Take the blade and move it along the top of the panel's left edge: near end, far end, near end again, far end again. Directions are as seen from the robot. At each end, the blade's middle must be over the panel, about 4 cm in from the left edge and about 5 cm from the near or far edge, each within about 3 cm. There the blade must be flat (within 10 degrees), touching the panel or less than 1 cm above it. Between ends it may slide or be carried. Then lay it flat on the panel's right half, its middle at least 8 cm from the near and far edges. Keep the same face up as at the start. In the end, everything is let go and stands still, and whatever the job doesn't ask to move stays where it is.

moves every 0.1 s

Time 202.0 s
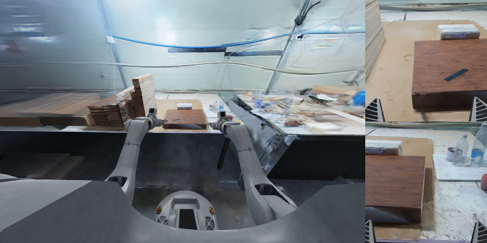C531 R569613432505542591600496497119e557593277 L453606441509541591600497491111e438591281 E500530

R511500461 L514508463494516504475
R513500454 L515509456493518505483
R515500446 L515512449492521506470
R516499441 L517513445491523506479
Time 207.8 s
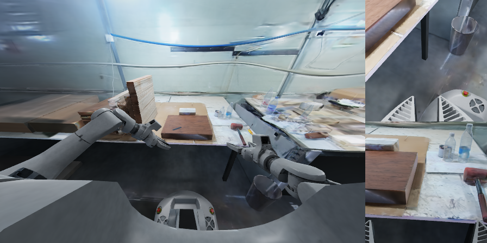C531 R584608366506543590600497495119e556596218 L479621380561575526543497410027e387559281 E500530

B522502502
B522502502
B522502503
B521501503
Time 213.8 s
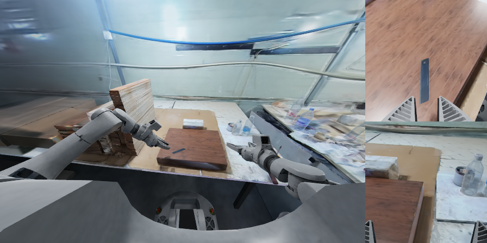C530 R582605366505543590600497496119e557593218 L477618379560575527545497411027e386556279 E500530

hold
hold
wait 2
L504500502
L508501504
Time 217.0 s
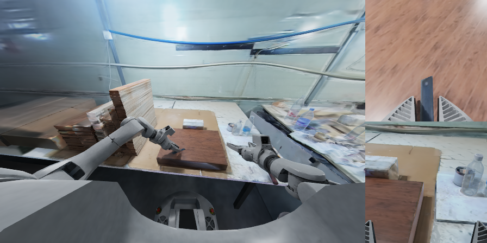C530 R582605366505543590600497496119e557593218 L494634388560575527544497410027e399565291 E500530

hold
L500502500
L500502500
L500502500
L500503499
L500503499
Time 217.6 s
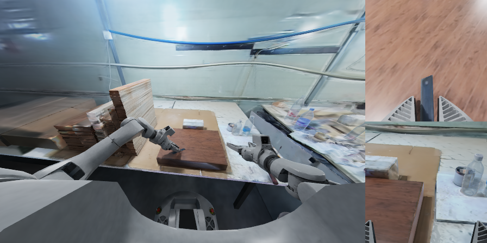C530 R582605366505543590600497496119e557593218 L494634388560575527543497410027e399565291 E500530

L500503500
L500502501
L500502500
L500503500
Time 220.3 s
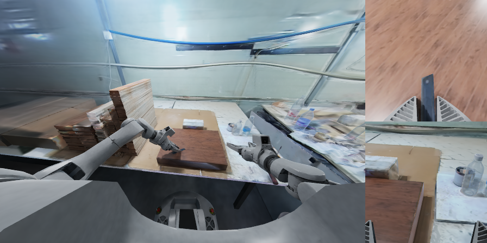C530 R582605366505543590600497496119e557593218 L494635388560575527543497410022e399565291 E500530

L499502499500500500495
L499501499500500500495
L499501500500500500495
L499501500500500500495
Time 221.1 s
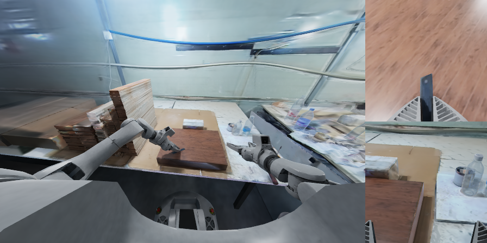C530 R582605366505543590600497496119e557593218 L494635388560575527543498410012e399565290 E500530

L500499500500500500508
L500497500
L500494500
L500492500
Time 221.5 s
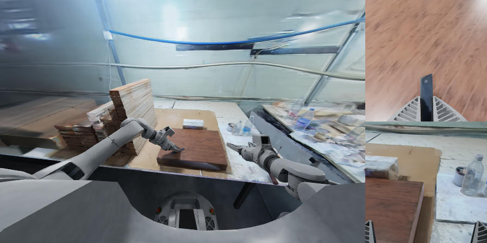C530 R582605366505543590600497496119e557593218 L493635388560575527543498410012e399565290 E500530

L501493500
L502495499
L502497499
L502497499
L502497499
L502497499
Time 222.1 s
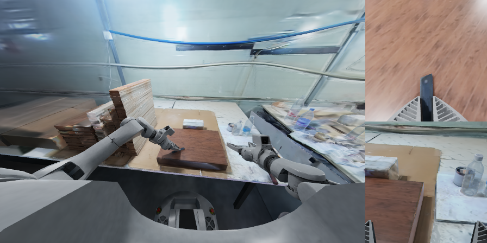C530 R582605366505543590600497496119e557593218 L493634388560575527543498410012e398565291 E500530

L501498499
hold
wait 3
L496498499500499500500
L491497499500498499500
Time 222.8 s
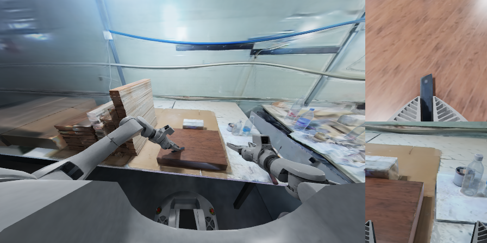C530 R582605366505543590600497496119e557593218 L493632389560575528544498410012e397564290 E500530

L480498497499496500500
L472498495499495500500
L466502493499495501500
L463507492499494501500
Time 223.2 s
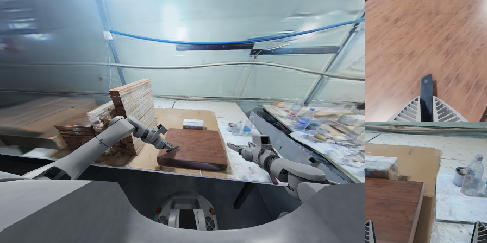C530 R582605366505543590600497496119e557593218 L481630388559575531550497413012e393563284 E500530

L465511492500494501500
L468515492500495501500
L478514493499497500500
L485512495499498500500
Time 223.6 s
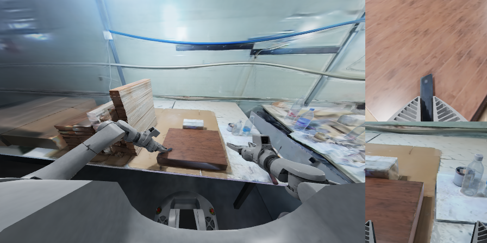C530 R582605366505543590600497496119e557593218 L470634386557575535555497417012e389563276 E500530

L492508498
L497504499
L499502500
L499501501
L499501501
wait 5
L501499507500497500500
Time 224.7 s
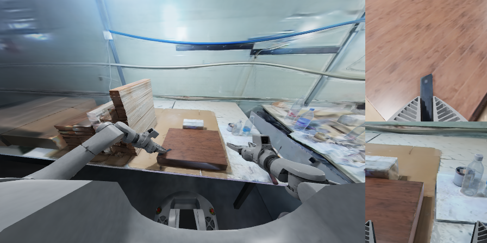C530 R582605366505543590600497496119e557593218 L468635386556575535556497417012e389563276 E500530

L502497514500495500500
L504496525500493500500
L503495534500490500500
L502494529501492501500
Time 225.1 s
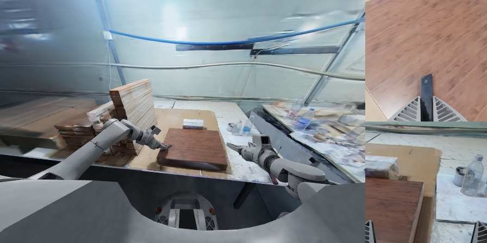C530 R582605366505543590600497496119e557593218 L469634396552575541564497424012e394566281 E500530

L503494530501492501500
L502496535500490500500
L503495536500490500500
L504495536501490500500
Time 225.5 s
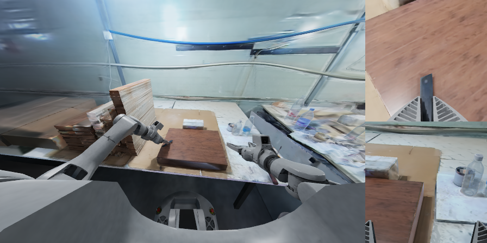C530 R582605366505543590600497496119e557593218 L470633409546575547574497433012e401569290 E500530

L504496538501490500500
L504497535500490500500
L504498536500490501500
L505498537500490501500
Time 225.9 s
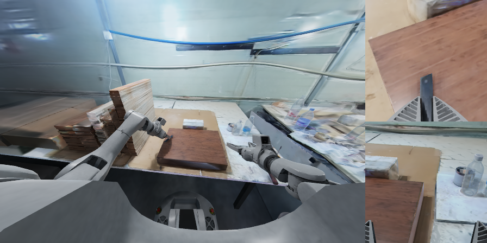C530 R582605366505543590600497496119e557593218 L470633422540575553582497443012e410570297 E500530

L506498535500490500500
L506499535500490500500
L505500537500490500500
L506498536501491500500
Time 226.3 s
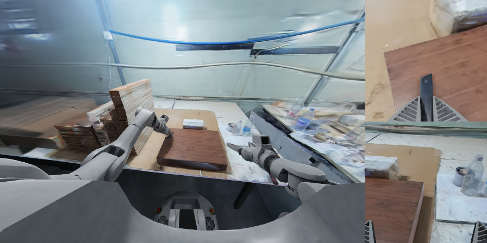C530 R582605366505543590600497496119e557593218 L471635435531576557589497455012e422568307 E500530

L506498536501490500500
L505500537501490500500
L507499529501493500500e520479520
L505497522501495500500
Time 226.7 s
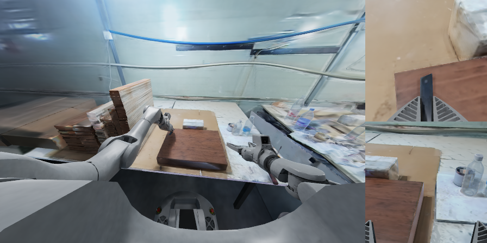C530 R582605366505543590600497496119e557593218 L471636448523575562595497468012e432562315 E500530

L503498520500495500500
L503496505500499500500
L503492491501504500500
L498496474500508500500
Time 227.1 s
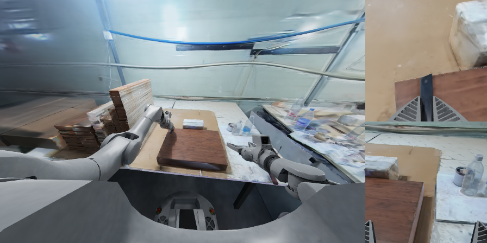C530 R582605366505543590600497496119e557593218 L472634450524574563595497467012e432561316 E500530

L495499464499510500500
L494501471499507501500
L493502471499507501500
L497499465499510500500
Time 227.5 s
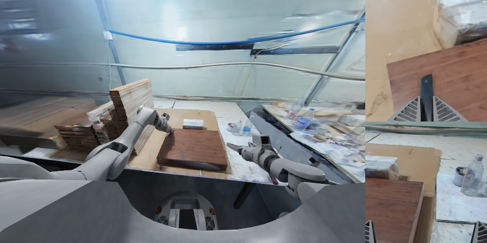C530 R582605366505543590600497496119e557593218 L472632438531575559590497456012e422566308 E500530

L493500464499510500500
L493502463500510501500
L493502461500510501500
L494503463499510501500
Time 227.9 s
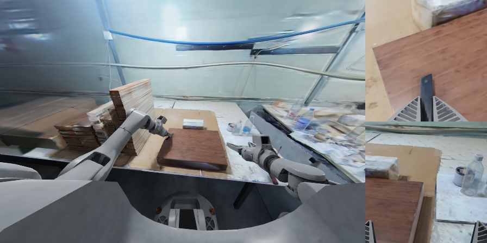C530 R582605366505543590600497496119e557593218 L470632424539574554583497444012e410569299 E500530

L494504463499510501500
L495503462500511501500
L495503464500510500500
L494503465500510500500
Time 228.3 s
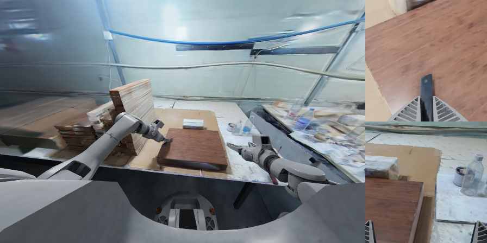C530 R582605366505543590600497496119e557593218 L470632410547575548574497432012e400567290 E500530

L495504463499511500500e474488478
L495504465499510501500e477487479
L493505465500510501500
L496506462500511500500
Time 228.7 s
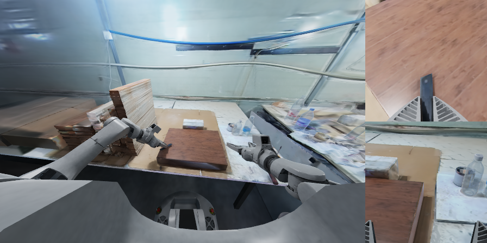C530 R582605366505543590600497496119e557593218 L469634396553575540563497422012e392563282 E500530

L496506471500508501500
L497505478499506501500
L499503481500505500500
L500500496500501500500
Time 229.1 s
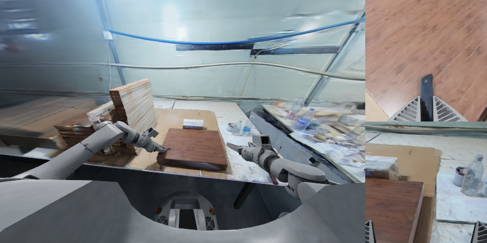C530 R582605366505543590600497496119e557593218 L467635388555575537557498418012e388560276 E500530

L503499508499497500500
L504496524500493500500
L504494534500490500500
L503495528500492500500
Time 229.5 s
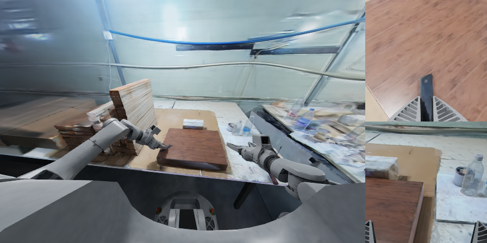C530 R582605366505543590600497496119e557593218 L469634396552575541565496424012e392563282 E500530

L503494530501492500500
L502496535501490501500
L503496535500490501500
L504495535500490500500
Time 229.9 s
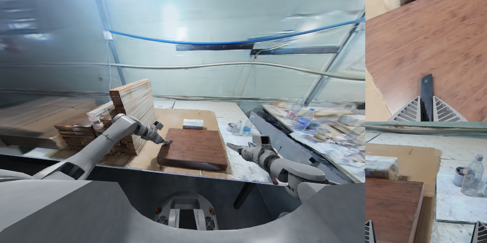C530 R582605366505543590600497496119e557593218 L469633409546575547574497433012e400566290 E500530

L504496538500490500500
L505497535500491500500
L505497536501490500500
L505498537501489500500
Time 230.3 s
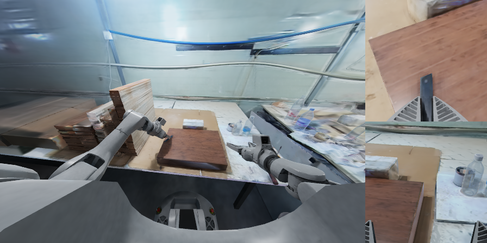C530 R582605366505543590600497496119e557593218 L470633424539575554583497444012e409568299 E500530

L506498534500490500500e524495524
L505499535500490500500e525491525
L506499537500490500500
L508498535500491500500
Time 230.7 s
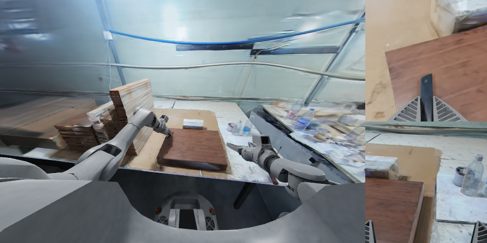C530 R582605366505543590600497496119e557593218 L470635437530576558590497457012e420565308 E500530

L506497531501492500500
L505497526501494500500
L504498521501495500500
L502497518501496501500
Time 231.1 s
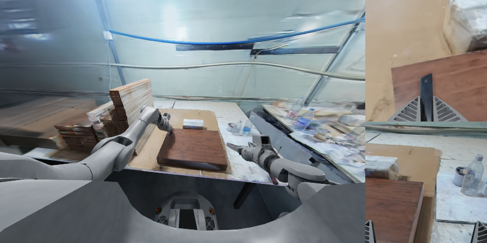C530 R582605366505543590600497496119e557593218 L472636446525575561594496465012e428562314 E500530

L501498515501496501500
L500497511
L501498509
L499498509500498501500
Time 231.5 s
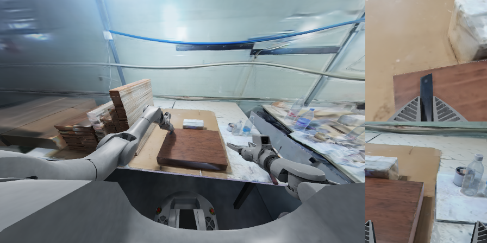C530 R582605366505543590600497496119e557593218 L472636450523575562595496468012e431559316 E500530

L500498508
L500498508501498500500
L499499509
L499499507500498501500
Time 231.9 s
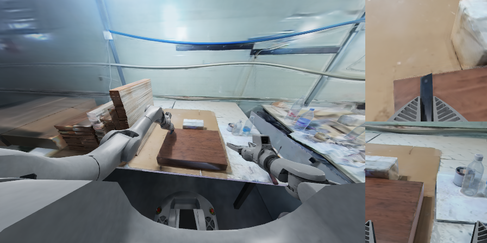C530 R582605366505543590600497496119e557593218 L472636452522575562596496471012e433557318 E500530

L499497505
L499496503
L498497502
L498498502
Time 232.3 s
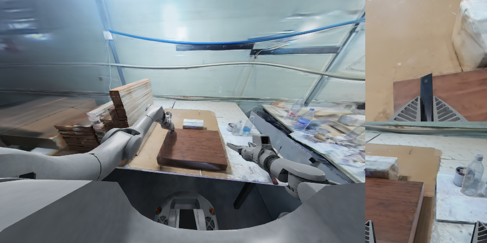C530 R582605366505543590600497496119e557593218 L472636453521575562596496472012e434556319 E500530

L498498502
L499498501
hold
hold
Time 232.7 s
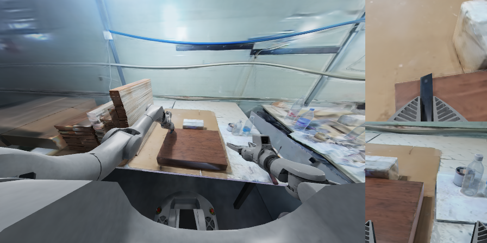C530 R582605366505543590600497496119e557593218 L472636453521575563596497472012e434556319 E500530

hold
hold
L503500498501501500500
L506499496501502500500
L512500491500505500500
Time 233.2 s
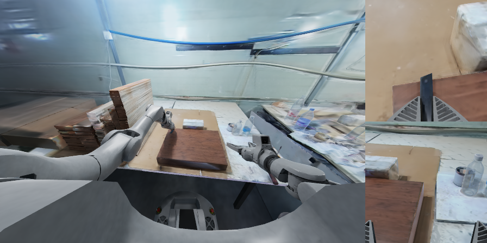C530 R582605366505543590600497496119e557593218 L474634453522574563595497470012e434557318 E500530

L519499487499508500500
L527498483499511500500
L532497480499512500500
L537497477499514500500
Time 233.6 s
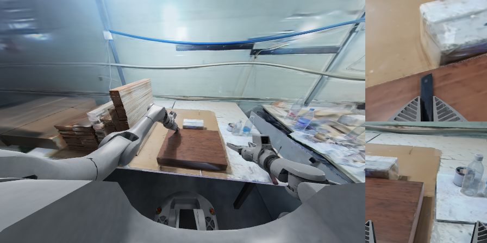C530 R582605366505543590600497496119e557593218 L486633446531575559589498455012e432558317 E500530

L541497475500516500500
L544498473500517500500
L546499471499518499500
L547499472499518499500
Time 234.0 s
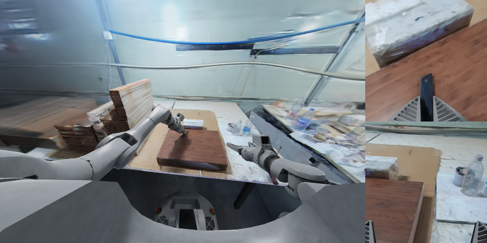C530 R582605366505543590600497496119e557593218 L505633435544575549576498435012e431558317 E500530

L547497475500518499500
L547498475500518499500
L544499476500517499500
L538501479500515500500
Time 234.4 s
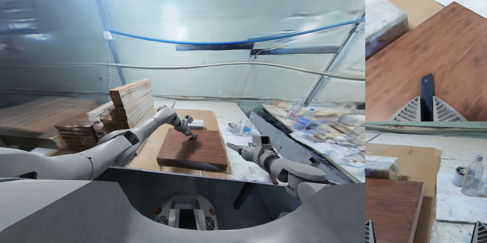C530 R582605366505543590600497496119e557593218 L523633425554575537560497420012e433555319 E500530

L535501482501513500500
L530501485501511500500
L525502486500509500500
L517501491500506500500
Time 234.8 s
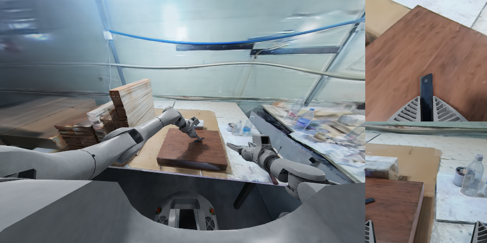C530 R582605366505543590600497496119e557593218 L536634417559575529546498411012e438553321 E500530

L511501494500504500500
L506502497
L503503498
L501502499
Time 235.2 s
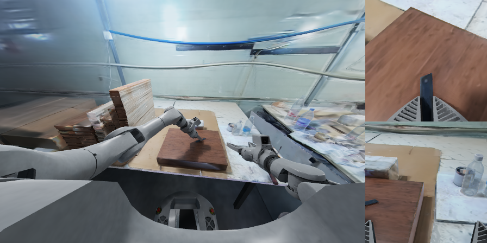C530 R582605366505543590600497496119e557593218 L538634416560575527544498410012e439552322 E500530

L501502498
L501502498
L501501498
L501501498
L501502498
hold
L500501499500501500520
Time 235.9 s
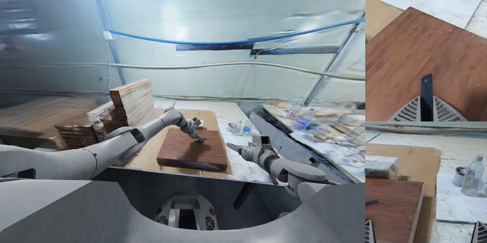C530 R582605366505543590600497496119e557593218 L539634416560575527543498410016e439552322 E500530

L500501499500501500520
L500500499500500500513
hold
hold
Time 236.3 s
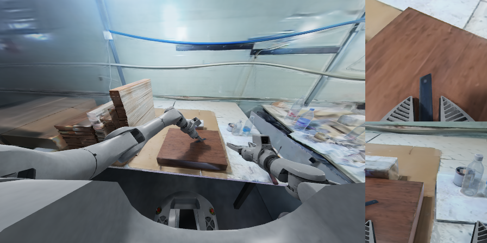C530 R582605366505543590600497496119e557593218 L539634416560575527543498410031e439552322 E500530

hold
hold
L499495500
L499489500
L494475497
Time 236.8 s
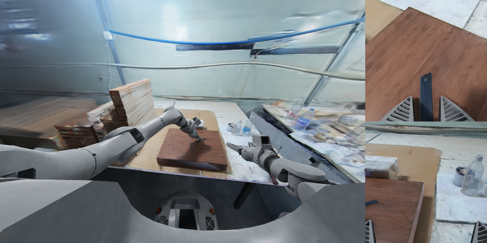C530 R582605366505543590600497496119e557593218 L538632415560575527543498410031e437552321 E500530

L489463495
L484458493
L482457492
L486465494
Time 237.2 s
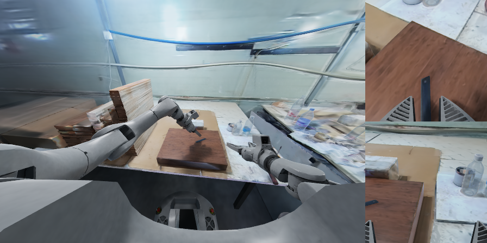C530 R582605366505543590600497496119e557593218 L532617412560575527543498410031e429550321 E500530

L490473496
L496485498
L499493500
L501497499
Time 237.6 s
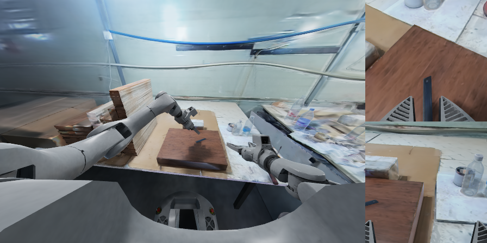C530 R582605366505543590600497496119e557593218 L529613412560575527543498410031e427548321 E500530

L502497499
L502497499
L502497499
L501497500
L501498500
hold
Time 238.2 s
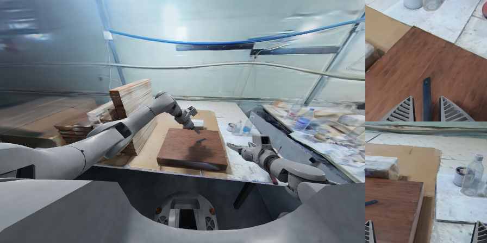C530 R582605366505543590600497496119e557593218 L530612412560575527543498410031e427548321 E500530

hold
hold
hold
hold
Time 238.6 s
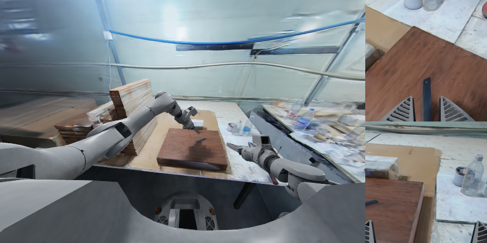C530 R582605366505543590600497496119e557593218 L530612412560575527543498410031e427548321 E500530

hold
hold
hold
hold
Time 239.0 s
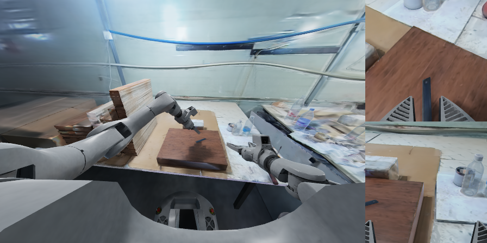C530 R582605366505543590600497496119e557593218 L530612412560575527543498410031e427548321 E500530

hold
hold
hold
hold
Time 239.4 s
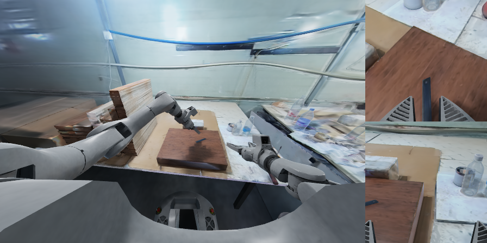C530 R582605366505543590600497496119e557593218 L530612412560575527543498410031e427548321 E500530

done
